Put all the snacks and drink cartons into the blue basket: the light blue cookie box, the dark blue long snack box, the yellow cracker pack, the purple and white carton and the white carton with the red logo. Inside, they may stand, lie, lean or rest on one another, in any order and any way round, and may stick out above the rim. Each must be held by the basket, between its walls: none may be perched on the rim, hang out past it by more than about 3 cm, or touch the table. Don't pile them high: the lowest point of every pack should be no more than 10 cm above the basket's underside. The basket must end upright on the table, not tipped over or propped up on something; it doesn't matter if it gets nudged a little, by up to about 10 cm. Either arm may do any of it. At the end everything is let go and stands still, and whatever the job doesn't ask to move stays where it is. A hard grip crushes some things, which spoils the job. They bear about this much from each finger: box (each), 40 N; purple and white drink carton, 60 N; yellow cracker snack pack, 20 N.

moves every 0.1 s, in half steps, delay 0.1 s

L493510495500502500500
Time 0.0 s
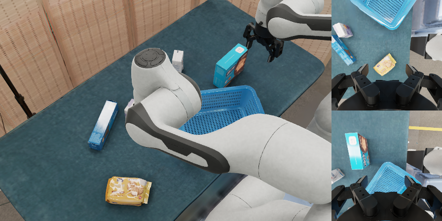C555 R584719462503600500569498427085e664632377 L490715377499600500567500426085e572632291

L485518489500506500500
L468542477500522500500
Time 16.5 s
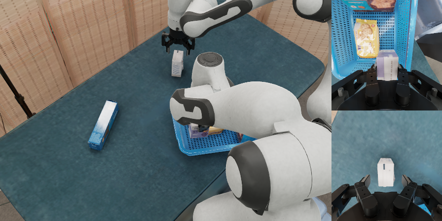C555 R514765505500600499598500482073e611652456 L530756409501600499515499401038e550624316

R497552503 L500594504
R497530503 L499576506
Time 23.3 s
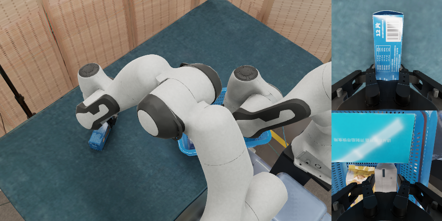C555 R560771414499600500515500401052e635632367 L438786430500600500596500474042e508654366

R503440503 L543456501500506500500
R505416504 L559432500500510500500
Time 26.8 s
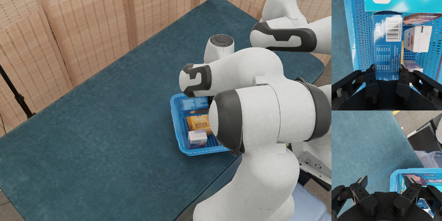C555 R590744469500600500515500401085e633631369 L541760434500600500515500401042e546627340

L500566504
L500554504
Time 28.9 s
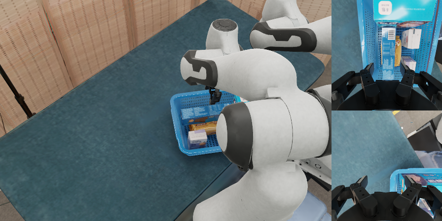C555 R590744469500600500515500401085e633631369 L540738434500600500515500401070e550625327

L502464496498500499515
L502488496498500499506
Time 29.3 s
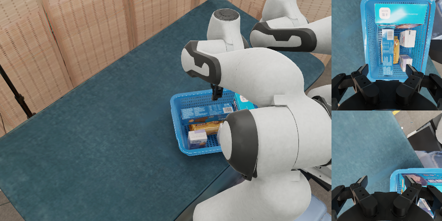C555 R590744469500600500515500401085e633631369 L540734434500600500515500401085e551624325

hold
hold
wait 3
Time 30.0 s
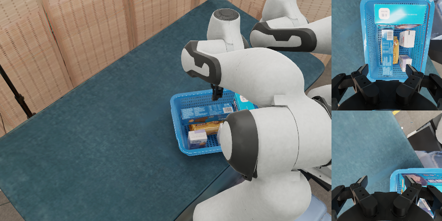C555 R590744469500600500515500401085e633631369 L540734434500600499515499401085e551624325

hold
hold
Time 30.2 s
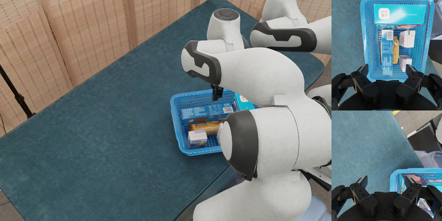C555 R590744469500600500515500401085e633631369 L541734434500600499515499401085e551624325

hold
hold
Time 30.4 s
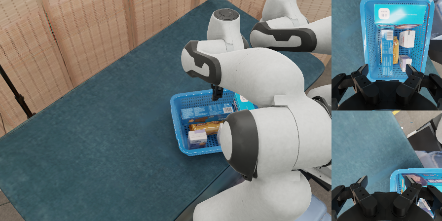C555 R590744469500600500515500401085e633631369 L541734434500600499515499401085e551624325

done
